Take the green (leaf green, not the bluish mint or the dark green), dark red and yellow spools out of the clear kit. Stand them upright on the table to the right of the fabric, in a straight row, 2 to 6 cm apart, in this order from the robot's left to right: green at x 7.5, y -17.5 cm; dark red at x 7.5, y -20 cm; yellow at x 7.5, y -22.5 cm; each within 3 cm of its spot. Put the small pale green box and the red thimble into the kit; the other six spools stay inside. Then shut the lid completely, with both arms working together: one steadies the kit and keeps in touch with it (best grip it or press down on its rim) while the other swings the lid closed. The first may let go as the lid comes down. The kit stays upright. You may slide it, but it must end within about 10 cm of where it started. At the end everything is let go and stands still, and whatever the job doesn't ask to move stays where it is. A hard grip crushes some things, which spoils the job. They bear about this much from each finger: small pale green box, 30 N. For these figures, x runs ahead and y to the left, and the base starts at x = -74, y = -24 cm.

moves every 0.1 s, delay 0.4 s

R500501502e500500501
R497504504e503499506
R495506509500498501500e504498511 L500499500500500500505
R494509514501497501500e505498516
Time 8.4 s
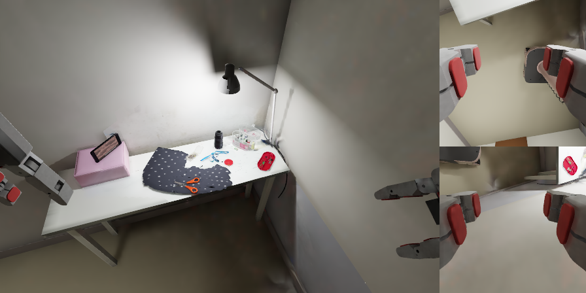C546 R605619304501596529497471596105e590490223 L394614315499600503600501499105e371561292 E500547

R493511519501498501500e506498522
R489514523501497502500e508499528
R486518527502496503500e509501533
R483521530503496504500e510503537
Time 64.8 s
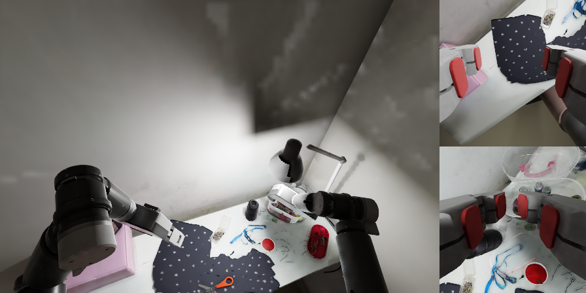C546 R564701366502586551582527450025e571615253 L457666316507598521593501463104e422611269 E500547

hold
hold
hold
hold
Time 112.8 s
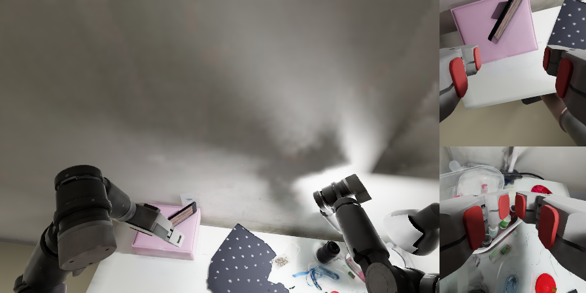C546 R645704297567569474484479404018e580611269 L457666314507598521593501463105e422611268 E500547

hold
hold
hold
hold
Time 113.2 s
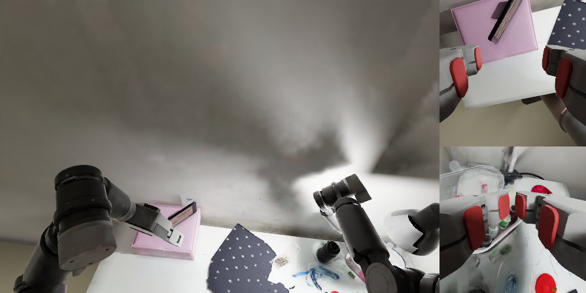C546 R645704297567569474484479404018e580611269 L457666314507598521593501463104e422611268 E500547

hold
hold
hold
hold
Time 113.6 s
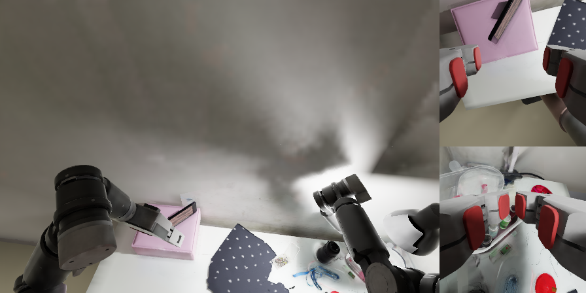C546 R645704297567569474484479404018e580611269 L457666314507598521593501463106e422611268 E500547

hold
hold
hold
hold
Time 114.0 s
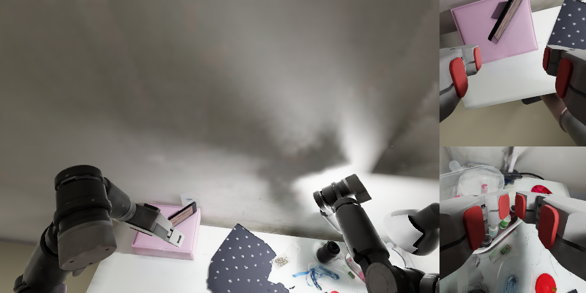C546 R645704297567569474484479404018e580611269 L457666314507598521593501463105e422611268 E500547

hold
R501501499500500500505
R502502498500500500505
R502502498
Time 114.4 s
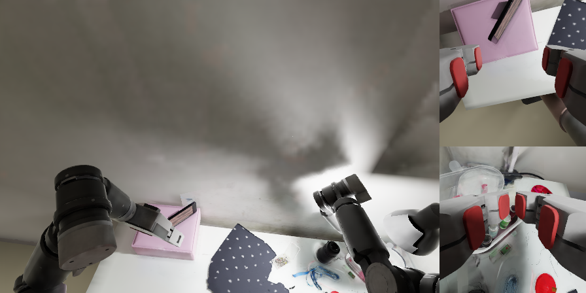C546 R645704297567569474484479404018e580611269 L457666314507598521593501463105e422611268 E500547

R502502498
R501502498
R501501498
hold
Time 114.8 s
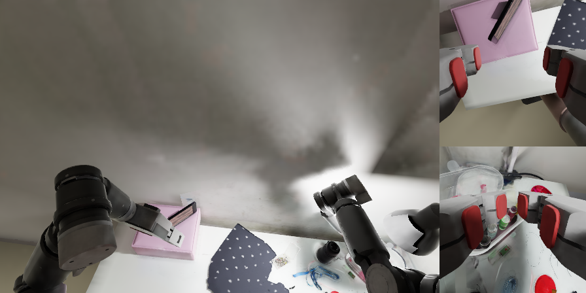C546 R645705297567569474484479404023e580611268 L457666314507598521593501463106e422611268 E500547

R501501499
hold
R501501499
R501501499
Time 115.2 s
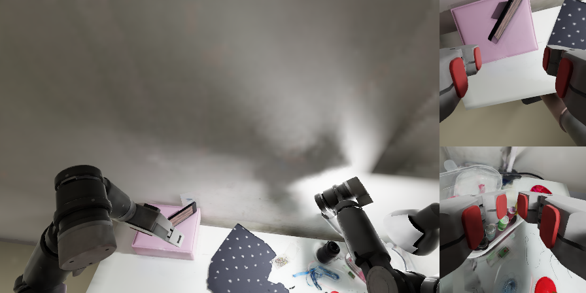C546 R646705296567569474483480404023e580612267 L457666314507598521593501463105e422611268 E500547

R501501499
R501502499
R501501498
R501501498
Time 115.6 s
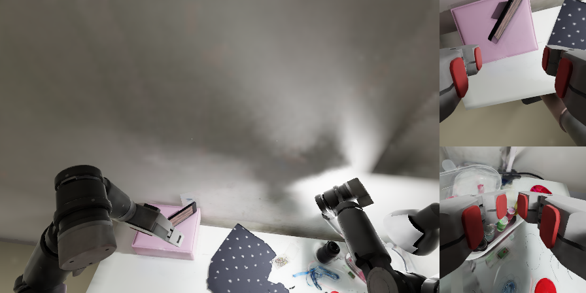C546 R646706295567569474483480404023e581612267 L457666314507598521593501463105e422611268 E500547

R501501499
hold
hold
hold
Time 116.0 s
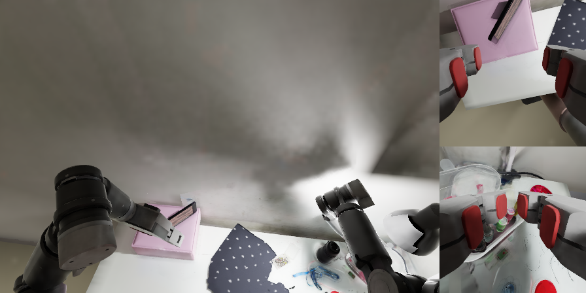C546 R647706295567569474483480403023e581612266 L457666314507598521593501463105e422611268 E500547

hold
hold
hold
hold
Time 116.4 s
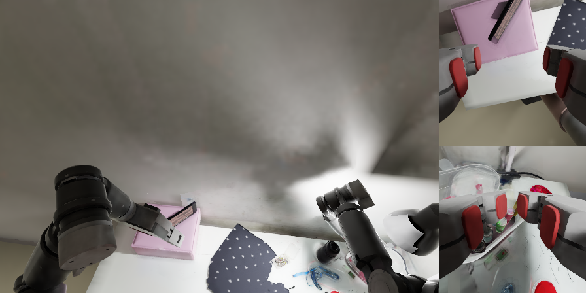C546 R647706295567569474483480404023e581612266 L457666314507598521593501463105e422611268 E500547

hold
hold
hold
hold
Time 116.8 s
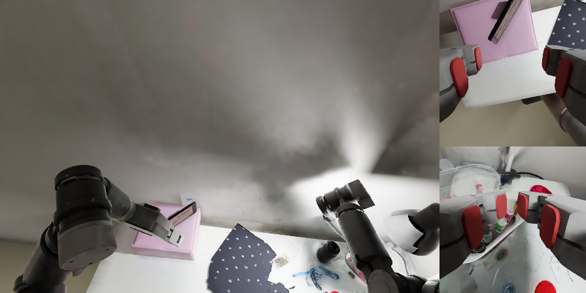C546 R647706295567569474483480404023e581612266 L457666314507598521593501463105e422611268 E500547

hold
hold
hold
hold
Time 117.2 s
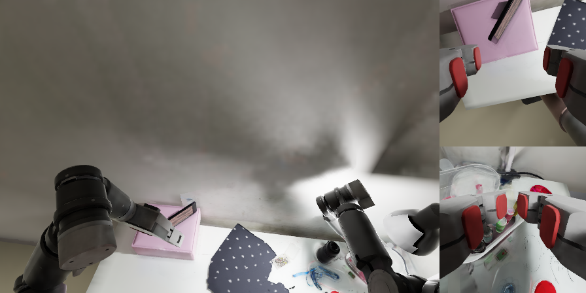C546 R647706295567569474483480404023e581612266 L457666314507598521593501463106e422611268 E500547

hold
hold
hold
hold
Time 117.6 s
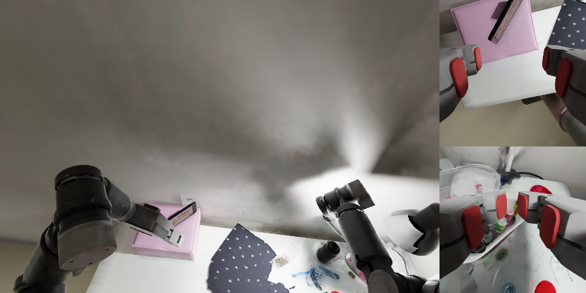C546 R647706295567569474483480404023e581612266 L457666314507598521593501463104e422611268 E500547

hold
hold
hold
hold
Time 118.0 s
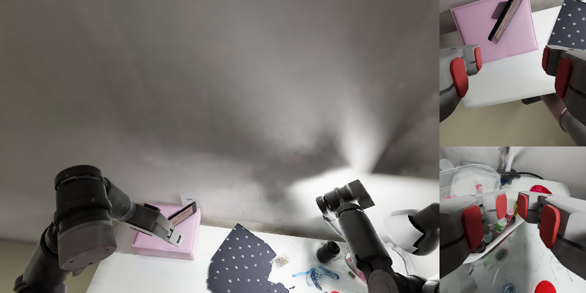C546 R647706295567569474483480404023e581612266 L457666314507598521593501463105e422611268 E500547

hold
hold
hold
hold
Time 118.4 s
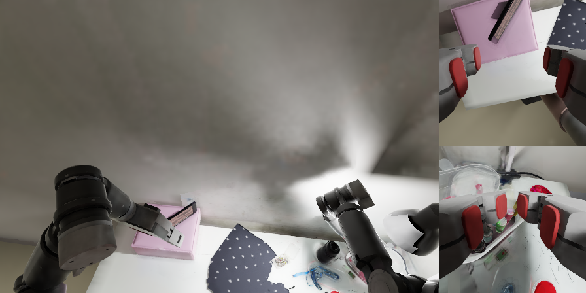C546 R647706295567569474483480404023e581612266 L457666314507598521593501463105e422611268 E500547

hold
hold
hold
hold
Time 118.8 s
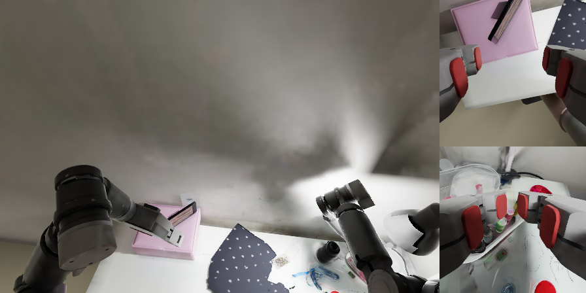C546 R647706295567569474483480404023e581612266 L457666314507598521593501463104e422611268 E500547

hold
hold
hold
hold
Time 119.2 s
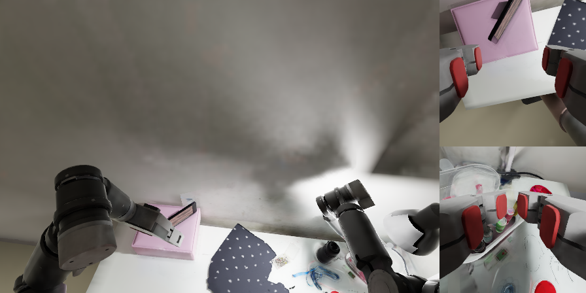C546 R647706295567569474483480404023e581612266 L457666314507598521593501463105e422611268 E500547

hold
hold
hold
hold
